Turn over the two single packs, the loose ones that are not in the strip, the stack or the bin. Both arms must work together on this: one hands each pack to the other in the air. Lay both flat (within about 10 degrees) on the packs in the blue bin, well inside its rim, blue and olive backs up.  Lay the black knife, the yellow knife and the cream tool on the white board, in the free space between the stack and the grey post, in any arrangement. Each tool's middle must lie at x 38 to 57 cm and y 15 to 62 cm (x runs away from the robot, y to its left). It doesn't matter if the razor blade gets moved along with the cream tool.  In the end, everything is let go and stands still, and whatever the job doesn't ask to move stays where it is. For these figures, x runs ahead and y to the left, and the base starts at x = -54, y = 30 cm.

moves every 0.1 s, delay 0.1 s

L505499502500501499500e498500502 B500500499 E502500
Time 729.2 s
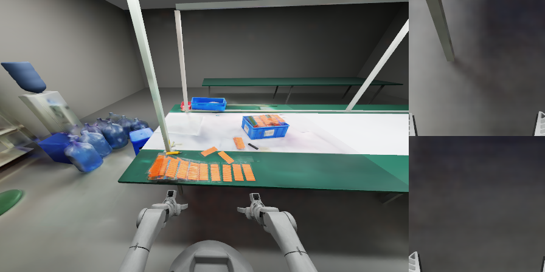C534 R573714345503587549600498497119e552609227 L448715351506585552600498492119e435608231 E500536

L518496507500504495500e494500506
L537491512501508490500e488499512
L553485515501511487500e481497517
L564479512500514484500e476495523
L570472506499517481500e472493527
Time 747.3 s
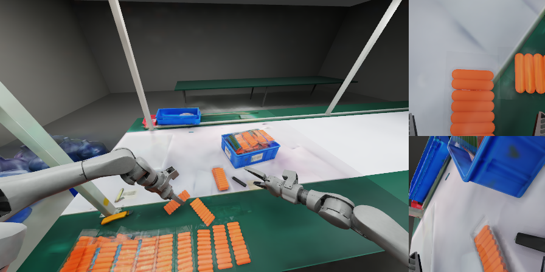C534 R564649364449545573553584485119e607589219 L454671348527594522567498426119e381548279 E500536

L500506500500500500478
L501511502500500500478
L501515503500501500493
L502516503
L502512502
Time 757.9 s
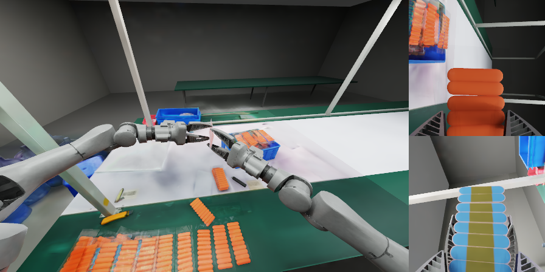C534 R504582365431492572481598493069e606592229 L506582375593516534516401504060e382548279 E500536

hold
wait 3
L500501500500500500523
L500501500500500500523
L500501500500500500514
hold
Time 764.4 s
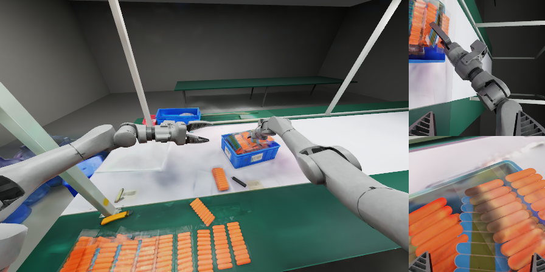C534 R602640449517571569597500475099e571571310 L506582375593516534516401504081e381548279 E500536

hold
R500495500
R500489500
R500486499
R499487499
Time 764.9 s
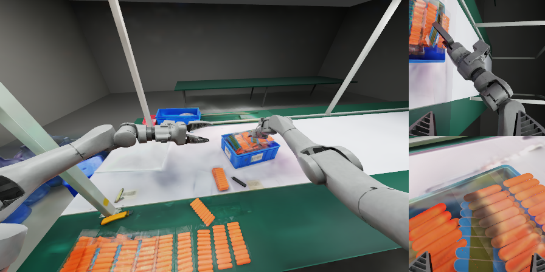C534 R603637450518570569597500475099e572571310 L506582375593516534516401504081e381548279 E500536

R499487499
R500486499
R500485500
R500487501
R499491501
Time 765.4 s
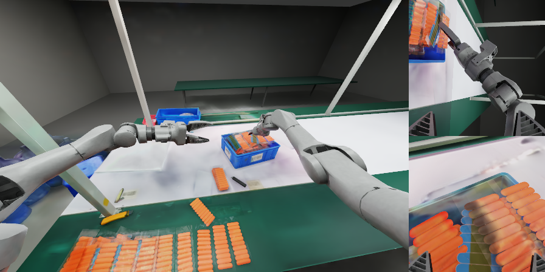C534 R603631449518571568597500475099e573570310 L506582375593516534516401504081e381548279 E500536

R499495501
R499498501
hold
hold
hold
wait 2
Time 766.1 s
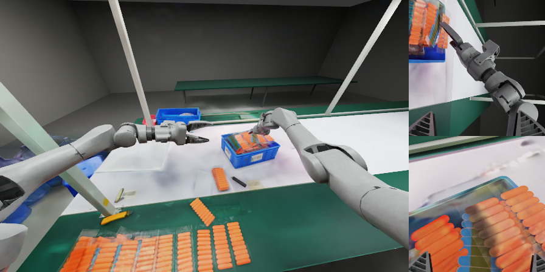C534 R603629449518571569597500475099e573570310 L506582375593516534516401504081e382548279 E500536

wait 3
L500501501e500500502
L500504503500500501500e501500503
L501507505502500502500e502501504
L502510508504500503500e502502505
L504514510504499504500e503502507
L504516512505499505500e503502508
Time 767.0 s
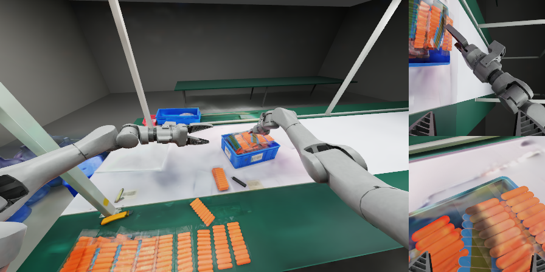C534 R603629449518571569597500475099e573570310 L506588378592519535520402501081e383549281 E500536

L506517513507499505500e504502509
L506518514509500506500e505503510
L507519514510501507500e506503512
L509519515511501507500e507503513
L511518515512502507500e507502514
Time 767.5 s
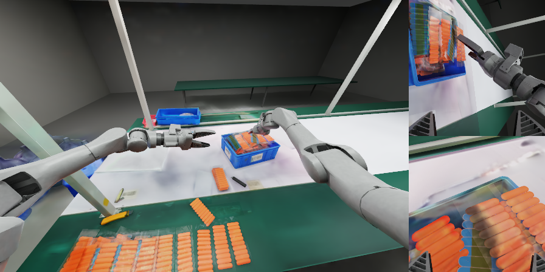C534 R603629449518571569597500475099e573570310 L508599383590524537530406488081e385550285 E500536

L512518513513503508500e508501515
L514516511515504508500e509500515
L516515509517506509500e509500516
L518514507518508509500e511500517
L520513503518510509500e511499518
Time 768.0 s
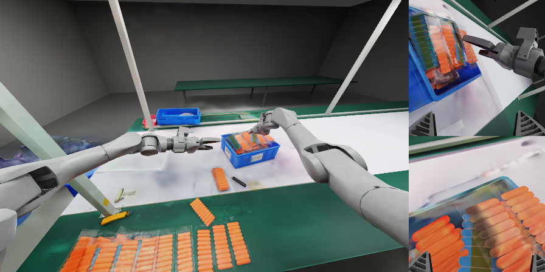C534 R603629449518571569597500475099e573570310 L515611388589528537542418461081e389551292 E500536

L522512498519511509500e512498518
L523512494520513510500e512496517
L524512489520516510500e513496518
L524513484520518510500e513495518
L523517478520519510500e513494517
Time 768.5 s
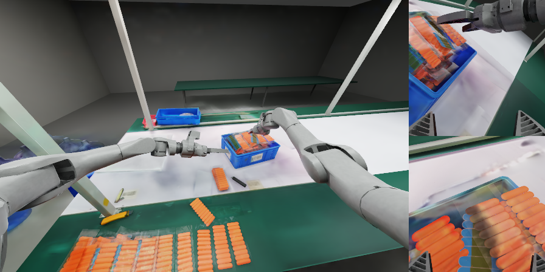C534 R602629449518571569597500475099e573570310 L525621383591534525540445427081e395550300 E500536

L520519474520521511500e513493517
L516521471519522512500e513492516
L511524468518523512500e513491516
L505528465517525512500e514491515
L498531465516526513500e514490514
